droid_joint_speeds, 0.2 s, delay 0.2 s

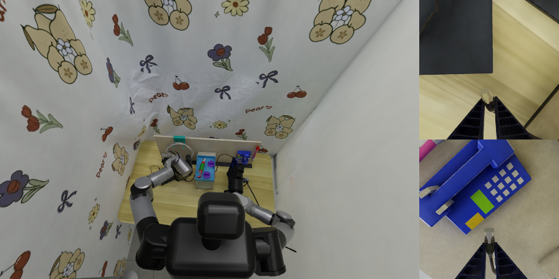R joints -31 -36 58 -98 53 61 140, 529 -152 177, 98 -8 -16, -8 62 -78, 12. L joints -67 42 -71 -71 68 69 13, 445 176 33, 13 5 -99, 48 -88 2, 15. Camera -82 22 1413, 52 -1 -85, 2 -100 2

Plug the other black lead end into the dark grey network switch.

[0.04, 0.17, -0.09, 0.34, 0.44, -0.15, -0.31, 1.00, 0.00, 0.01, 0.00, -0.01, 0.00, 0.00, 0.00, 1.00]
